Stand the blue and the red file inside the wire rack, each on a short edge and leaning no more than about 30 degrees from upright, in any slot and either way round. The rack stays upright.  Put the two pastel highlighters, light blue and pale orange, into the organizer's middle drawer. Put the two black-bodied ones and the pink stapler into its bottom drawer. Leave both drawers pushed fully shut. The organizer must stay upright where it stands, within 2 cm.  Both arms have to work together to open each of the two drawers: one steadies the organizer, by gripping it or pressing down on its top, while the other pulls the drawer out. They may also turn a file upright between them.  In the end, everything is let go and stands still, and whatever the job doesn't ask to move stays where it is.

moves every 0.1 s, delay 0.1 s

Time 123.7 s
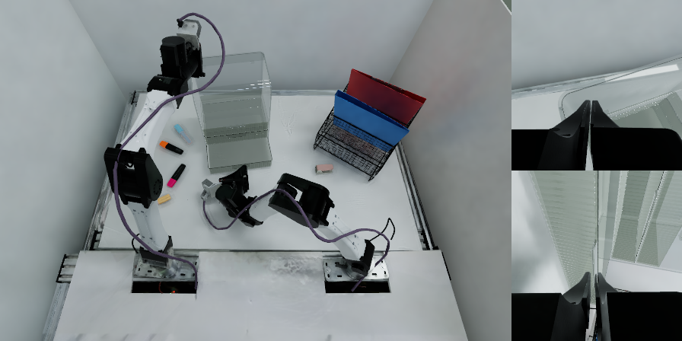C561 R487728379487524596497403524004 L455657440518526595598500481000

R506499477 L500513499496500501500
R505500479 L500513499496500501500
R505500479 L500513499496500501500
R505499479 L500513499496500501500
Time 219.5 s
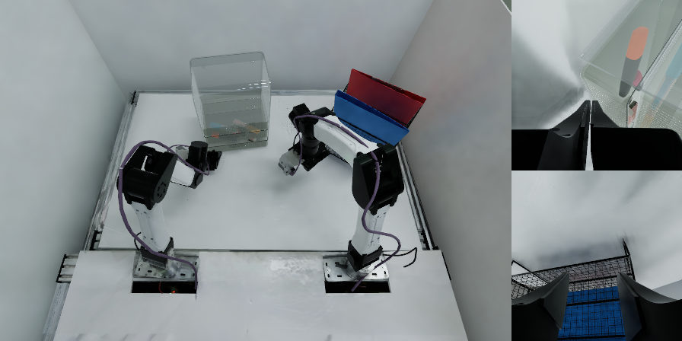C561 R553715385510599510438498579050 L463737401509561579509421560000

L500487512506500497500
L500487511506500497500
L500487510506500497500
L500489508505500498500
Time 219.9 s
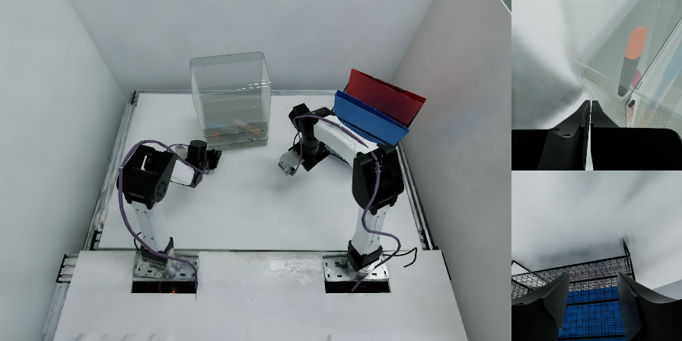C561 R553715385510599510438498579050 L462736402510560580508420559000

L501492506504500499500
L501495503
L501498501
hold
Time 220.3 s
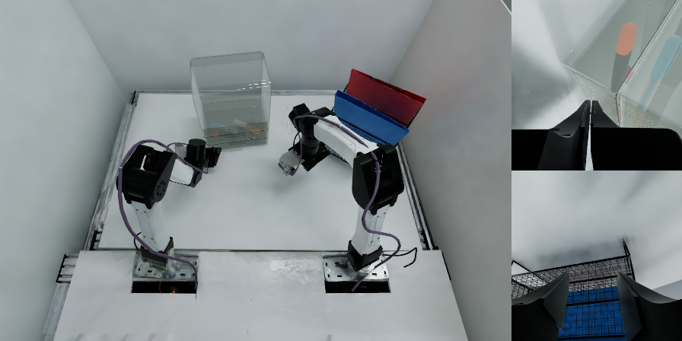C561 R553715385510599510438498579050 L462734403511557581507418557000

hold
L502498494
L503497487
L504495479
L503494473
L502489463499499499514
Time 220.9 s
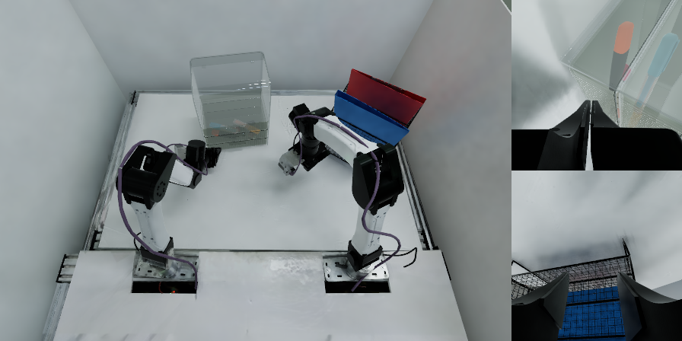C561 R553715385510599510438498579050 L462733401511555583507416555000

L501485459499498500514
L493481453498498500540
L488480450496498501530
L485490454493498502529
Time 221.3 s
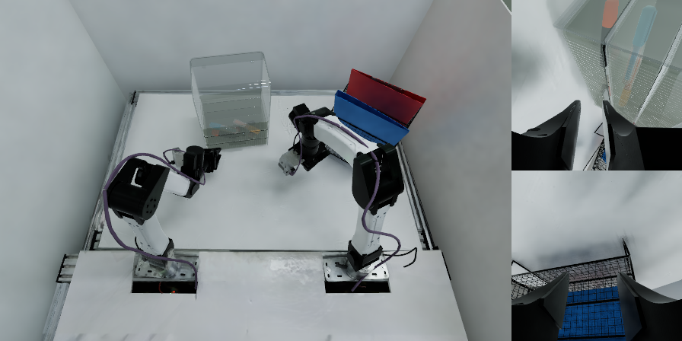C561 R553715385510599510438498579050 L463722393513549586504413549040

L486504460490499503510
L488519466487499504506
L489529467485500505500
L491528469486500505500
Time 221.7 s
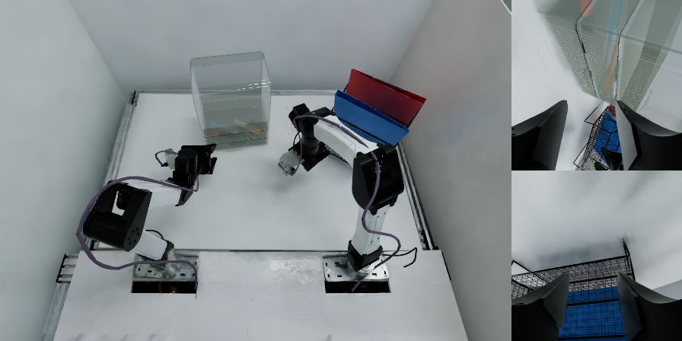C561 R553715385510599510438498579050 L461716387512548587503412548049

L492523471488500504500
L492520473489500504500
L491521473489501504500
L492522474489501504500
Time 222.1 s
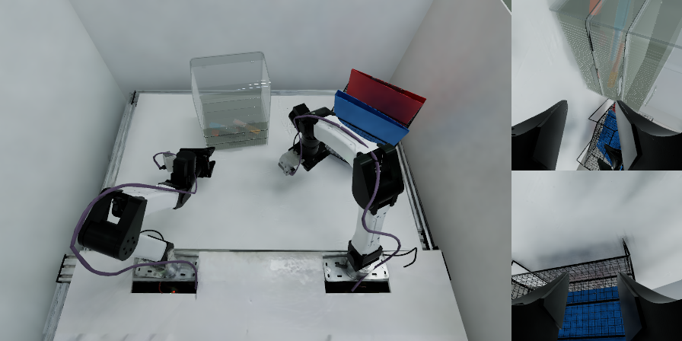C561 R553715385510599510438498579050 L460714384512549587504413549049

L493524477489501504500
L494526479489501504500
L495526480489501504500
L495526480490501503500
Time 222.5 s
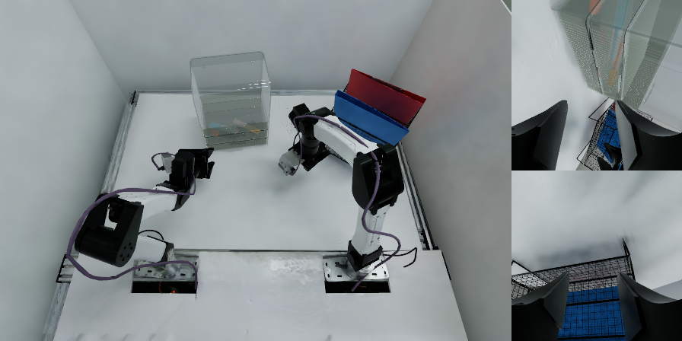C561 R553715385510599510438498579050 L459714383512549586504413549049

L495525481490501503500
L496522483491501503500
L497515488493501502500
L499508493496500502500
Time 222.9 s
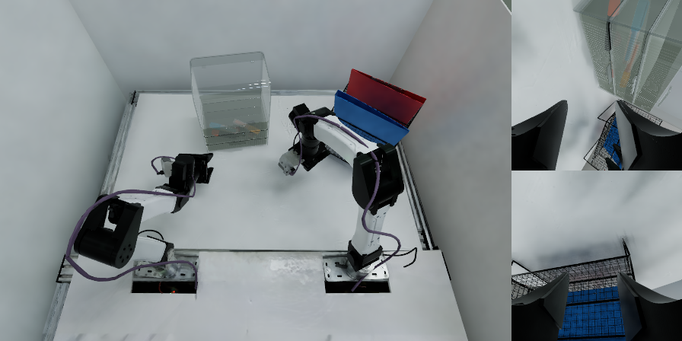C561 R553715385510599510438498579050 L458719379511555583506417555049

L499505496
L500503499
hold
hold
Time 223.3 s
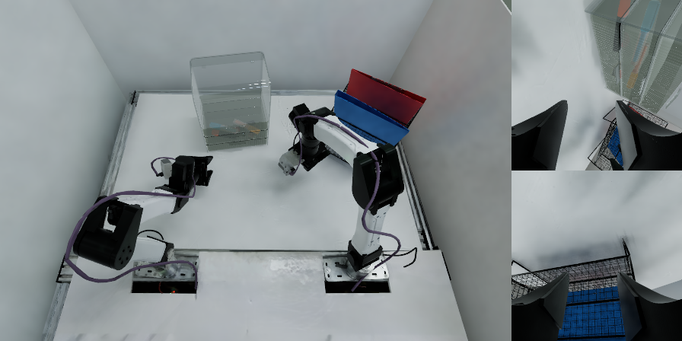C561 R553715385510599510438498579050 L457720378510557581507418557049

hold
hold
hold
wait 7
L500498501
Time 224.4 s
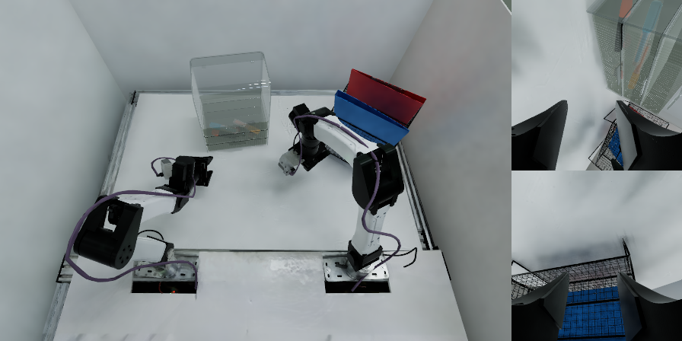C561 R553715385510599510438498579050 L457721378510558581507418557049

done
